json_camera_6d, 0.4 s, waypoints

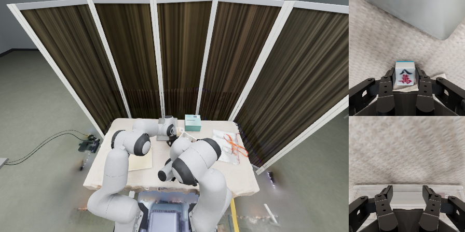R 57 419 1140, 42 11 90, -78 -46 42, 53. L 3 288 1259, 16 86 49, 90 -33 28, 35. Camera 1147, 0 -68 -74
{"right": {"position": [0.057, 0.419, 1.140], "rotation": [-0.462, 0.881, 0.104, -0.783, -0.460, 0.419], "gripper": 0.053}, "left": {"position": [0.003, 0.288, 1.259], "rotation": [-0.405, -0.394, 0.825, 0.901, -0.329, 0.285], "gripper": 0.035}}

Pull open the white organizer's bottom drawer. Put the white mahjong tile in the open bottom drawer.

{"right": {"position": [0.055, 0.420, 1.138], "rotation": [-0.462, 0.882, 0.098, -0.783, -0.457, 0.422], "gripper": 0.056}, "left": {"position": [-0.002, 0.277, 1.250], "rotation": [-0.387, -0.404, 0.829, 0.911, -0.308, 0.276], "gripper": 0.000}}
